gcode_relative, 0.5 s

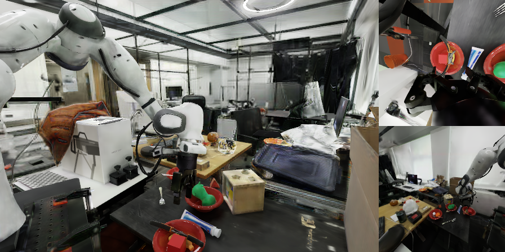R 479 -81 156, -29 -17 -94, 83 44 -34, 88. Camera 163 -560 547, 58 79 -21, 80 -60 -2

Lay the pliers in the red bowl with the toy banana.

G91 G1 X0.3 Y0.0 Z0.5 A0.0 B0.0 C0.0 S87.1
